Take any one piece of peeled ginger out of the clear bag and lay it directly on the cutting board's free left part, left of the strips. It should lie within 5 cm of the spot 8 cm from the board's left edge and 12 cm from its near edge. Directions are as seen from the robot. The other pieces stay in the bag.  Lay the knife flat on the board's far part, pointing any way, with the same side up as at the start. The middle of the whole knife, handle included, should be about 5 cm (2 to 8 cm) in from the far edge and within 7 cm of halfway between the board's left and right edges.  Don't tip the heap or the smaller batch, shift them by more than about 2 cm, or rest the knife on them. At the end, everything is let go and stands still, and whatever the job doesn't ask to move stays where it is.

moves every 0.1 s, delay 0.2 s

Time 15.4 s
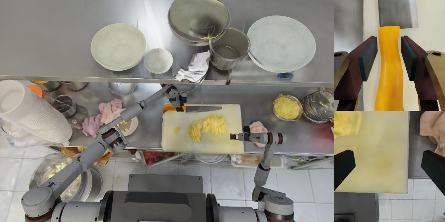C569 R598804331501597526600501494078e609792255 L522816381531595499497500400030e431744324

L500500500500500500514
L500500500500500500512
hold
hold
hold
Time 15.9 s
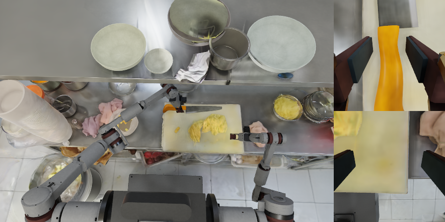C569 R598804331501597526600501494078e609792255 L522817381531595499497500400042e431744324

hold
L498488500
L496477500
L493467498500500500505
L490462495500500500505
L485468490501500499520
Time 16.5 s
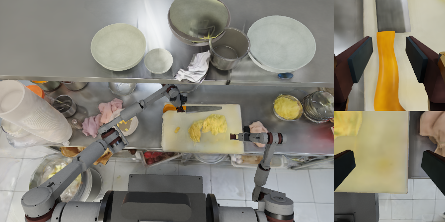C569 R598804331501597526600501494078e609792255 L522810379531595498496500400043e430744324

L481474484501500499518e471507504
L481481484500500500522e474505503
L482485487500500500513
L489489490500500500512
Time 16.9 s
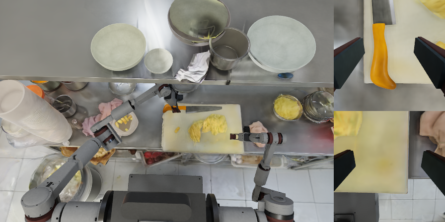C569 R598804331501597526600501494078e609792255 L515797375532595499497500400064e422744327

L493494494500500500506
L497497497
hold
hold
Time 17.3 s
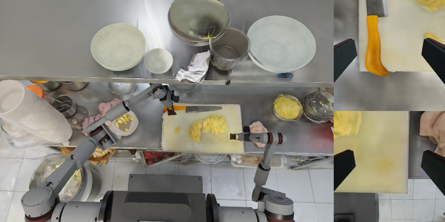C569 R598804331501597526600501494078e609792255 L511793371531595499497500400076e416746327

hold
hold
hold
hold
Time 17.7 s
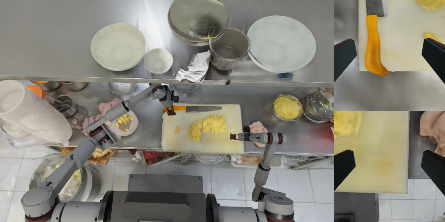C569 R598804331501597526600501494078e609792255 L510793371532595499497500400077e416746327

hold
hold
hold
hold
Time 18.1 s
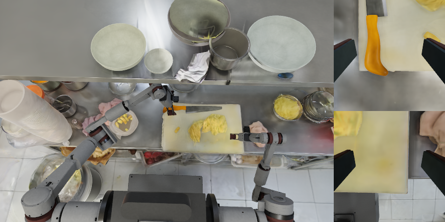C569 R598804331501597526600501494078e609792255 L510793371531595499497500400077e416746327

hold
hold
hold
hold
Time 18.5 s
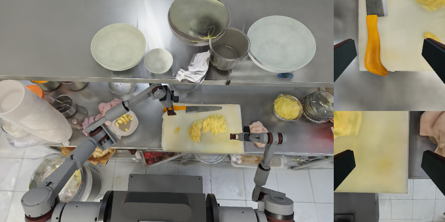C569 R598804331501597526600501494078e609792255 L510793371532595499497500400077e416746327

done
